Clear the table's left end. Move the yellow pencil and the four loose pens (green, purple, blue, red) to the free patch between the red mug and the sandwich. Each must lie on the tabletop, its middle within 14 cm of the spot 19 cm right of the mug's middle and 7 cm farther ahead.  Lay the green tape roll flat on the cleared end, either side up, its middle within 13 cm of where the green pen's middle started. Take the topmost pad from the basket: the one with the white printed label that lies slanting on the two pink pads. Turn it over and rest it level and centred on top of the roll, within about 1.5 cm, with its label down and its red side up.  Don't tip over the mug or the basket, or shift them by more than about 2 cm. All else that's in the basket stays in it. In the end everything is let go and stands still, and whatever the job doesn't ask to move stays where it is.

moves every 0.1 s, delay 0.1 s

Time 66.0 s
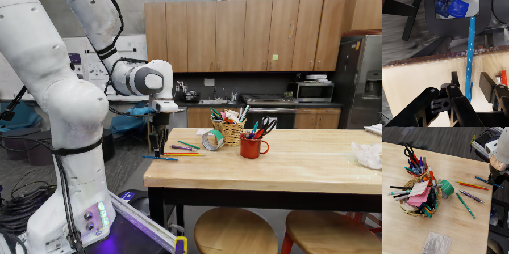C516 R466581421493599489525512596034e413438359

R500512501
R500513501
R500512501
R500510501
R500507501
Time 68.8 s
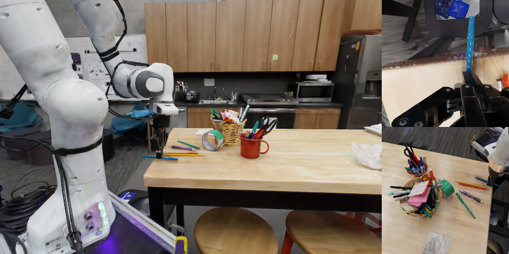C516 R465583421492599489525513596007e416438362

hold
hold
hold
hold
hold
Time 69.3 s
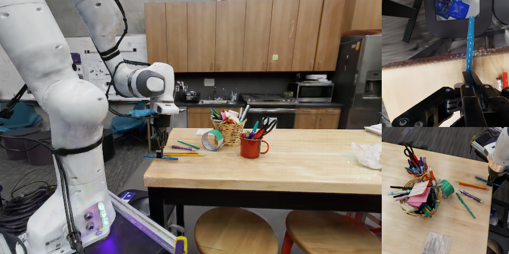C516 R466583421492599489525513596007e416438362

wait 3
R501488500
R503475499
R514466497
R525462496501498498494
R536465492502497497494
R542470488502497497494
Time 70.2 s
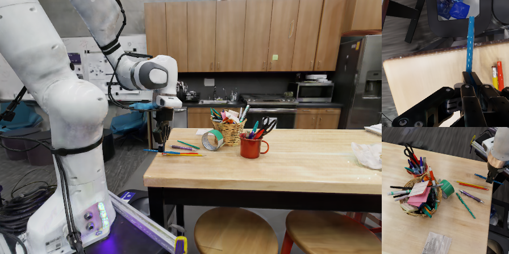C516 R469576421490599488525514596007e413438358

R545475486501498498494
R546477486
R546478487500498499494
R546479489
R546480489500497500494
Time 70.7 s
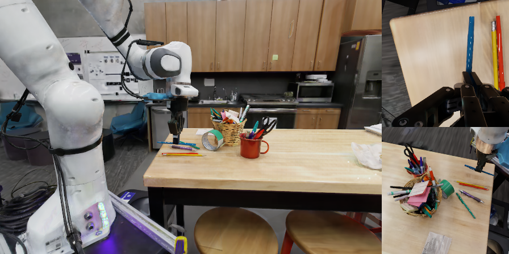C516 R483567417493599490524511596007e411439356

R547482490500497500494
R547483490500497500494
R548483490
R548483491
R548483491499497500494
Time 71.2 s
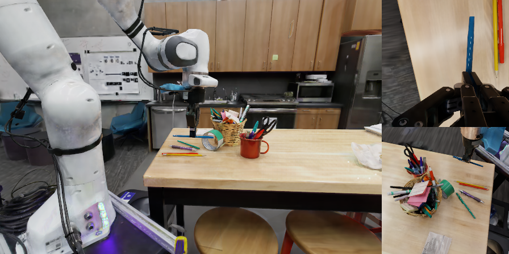C516 R500558412494599492523509597007e415438358

R548483491499497500494
R548484491499497500494
R548484491499497500494
R548484492500497500494
R549484492500497500494
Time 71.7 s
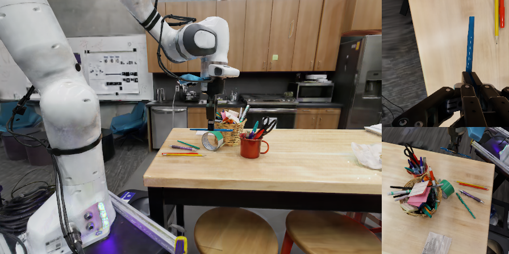C516 R515552408495600493521508597007e421437361

R549484492499497500494
R549484492499497500494
R550485493499497500494
R550485494499497500494
R551486494499497501494
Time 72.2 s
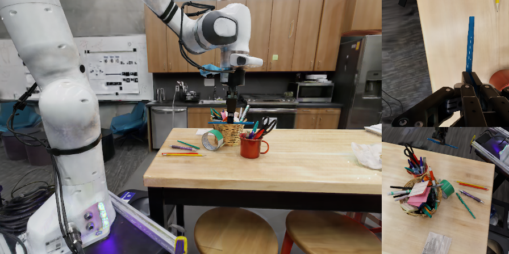C516 R531545404496600494520507598007e429437364

R552487495499497501494
R552488496500497501494
R553489498500497500494
R552490500501497500494
R552491502501497501494
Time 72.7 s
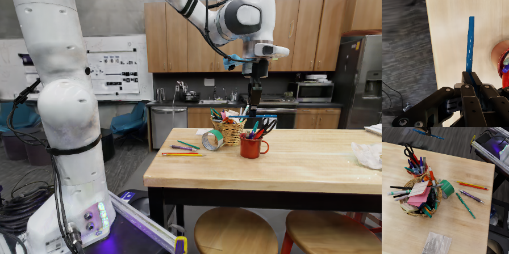C516 R549538400497600493518507598007e441439369

R553491503502497501494
R554493504502497501494
R555494505502497501494
R555496506502497501494
R556498507503497501494
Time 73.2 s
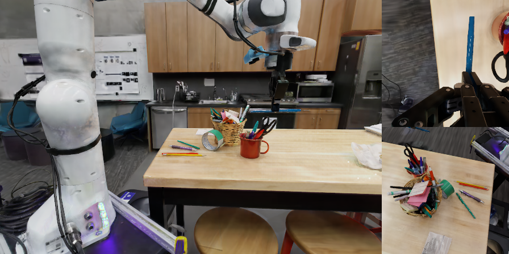C516 R566534397498600493516507598007e453443373

R557500509503498501494
R558502510503498501494
R558504512502497501494
R558507514502497501494
R558511517503497500494
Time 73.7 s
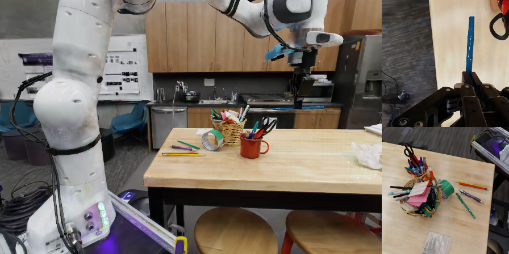C516 R582532397498600494515506599007e466450377

R557515519503497500494
R554521522503497500494
R552525524503497500494
R546531528504497500494
R542535531504497500494
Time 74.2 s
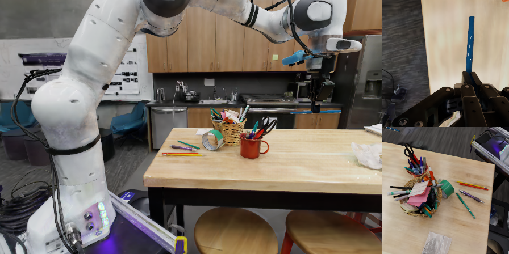C516 R600537401498600494513506599007e482464382

R534539534505497500494
R529540535505497499494
R522541535505497499494
R518541535505498499494
R514541536505498498494
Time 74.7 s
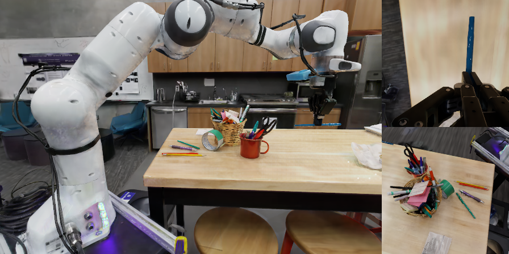C516 R608551410497600495510505599007e492479385

R512542538505499497494
R509543538505499497494
R507543537504500497494
R506542532504501497494
R506539526504502497494
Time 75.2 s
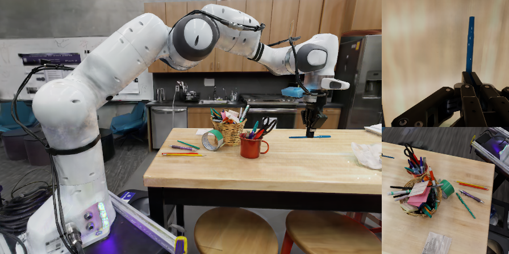C516 R608565420497600496505504600007e495486389

R506529519504502497494
R506526515504503497494
R505523512504503497494
R504521512505503498494
R502521512504503498494
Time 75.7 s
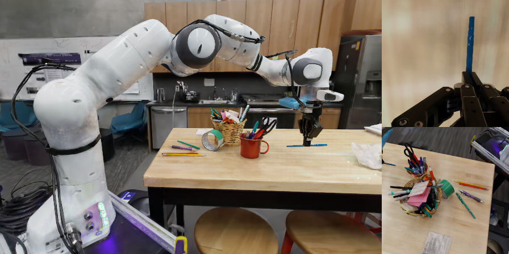C516 R609574422498600496505504600007e496490390

R502519512504503498494
R502518512504503498494
R502514511504503498494
R502514511504503498494
R502515511504503498494
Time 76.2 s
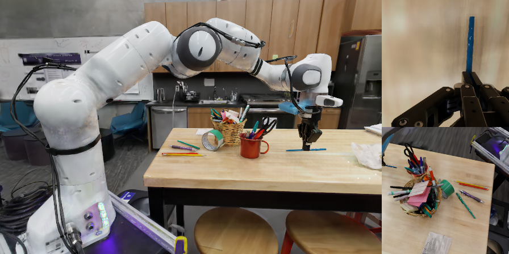C516 R609578423498600496505504600007e497492391

R502516511504502498494
R502514512504502498514
R502512512504502498500
R502509512504502498500
R502507511504503498494
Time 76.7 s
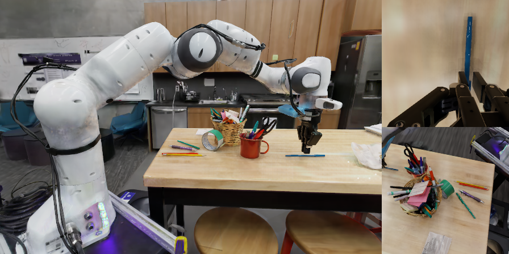C516 R609581423498600496505504600018e497492391

R502507511504503498490
R502507511504503498493
R501507509503502499500
R501505505
R501502502
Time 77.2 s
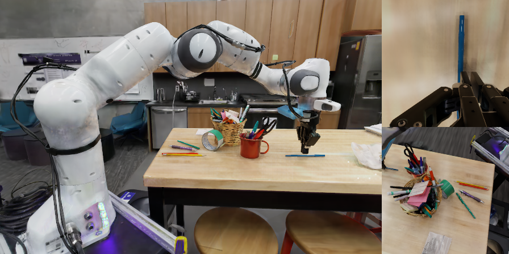C516 R610582425500600499507501600010e497492391

hold
hold
hold
hold
R500499500501500500510
R500499500501500500510
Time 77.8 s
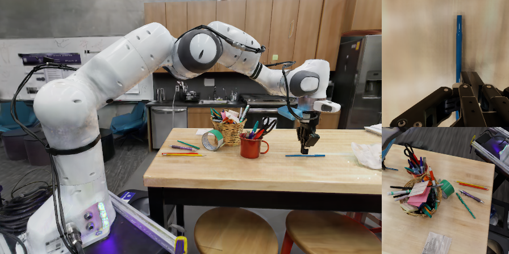C516 R610583425500600499508501600010e497493391

R500499500500500500507
hold
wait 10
R498486498
R497473497
R490465488500499500519
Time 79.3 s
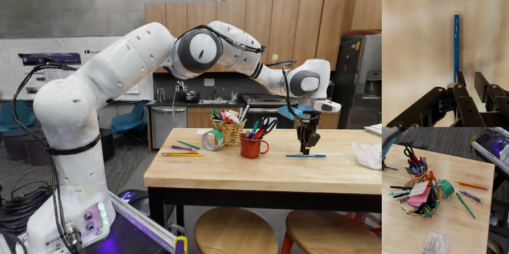C516 R610582425500600500508500600021e497493391

R482462477499499501519
R473466466499499502516
R466471458499499502507
R462475454
R461478454
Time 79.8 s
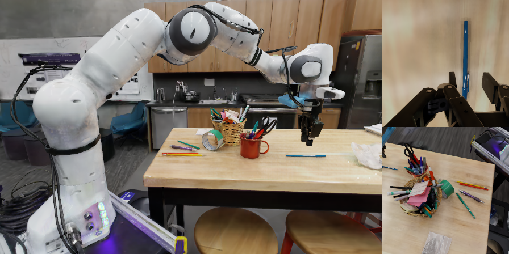C516 R608571421501600501509499600040e493482389

R460479456
R459480457
R458480458
R458480459
R458481460
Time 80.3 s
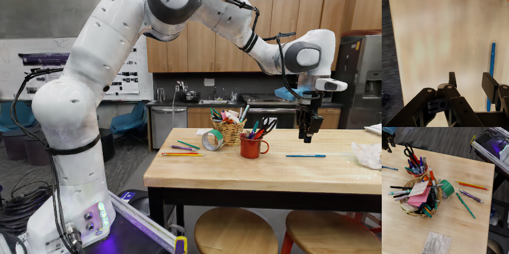C516 R596562406499600500510500600040e482464383

R457481460
R456482462
R455482464
R452485469
R449488473500497498500
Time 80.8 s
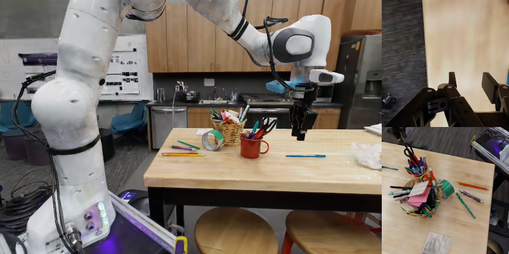C516 R582556394498600500510500600040e470453377

R446493483500497498500
R445497490499498498500
R445501499499498498500
R446503506
R448505511
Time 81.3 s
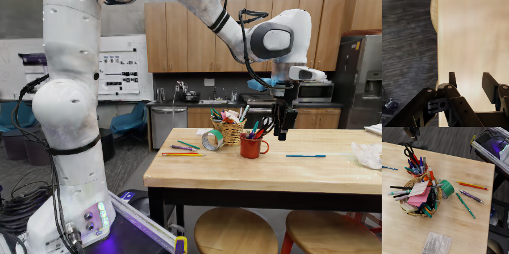C516 R567554390498600500508500600040e457445373

R449505513
R450506514500500497500
R452506514500501497500
R453506515500501497500
R454506515500501497500
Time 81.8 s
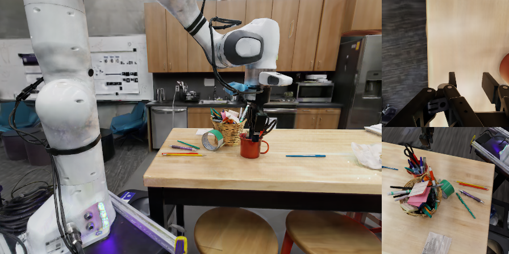C516 R549557397497600500507500600040e446440370

R455506516500501497500
R456506517500501496500
R457506517500501496500
R457507518500501496500
R458507518500501497500
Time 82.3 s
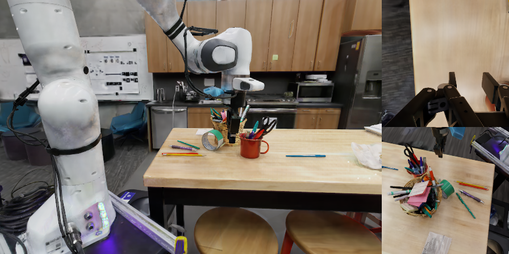C516 R530562406497600500507500600040e435438367

R459507519500501497500
R460507519500501497500
R460507520500501497500
R460507520500501497500
R460507521501501497500
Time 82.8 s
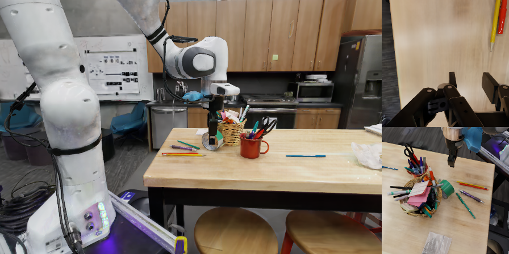C516 R514566415497600499506501600040e428437366

R461507521501502497500
R461507522502502497500
R473504515502502497500
R475503514502502498500
R478502513502502498500
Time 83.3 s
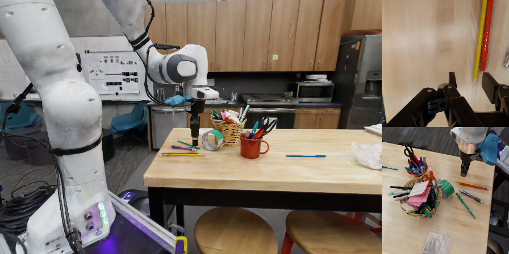C516 R500570422498600498506502600040e423437365

R478502514503502498500
R483501512503502498500
R485501510503502499500
R488500509502502499500
R489500509502502499500
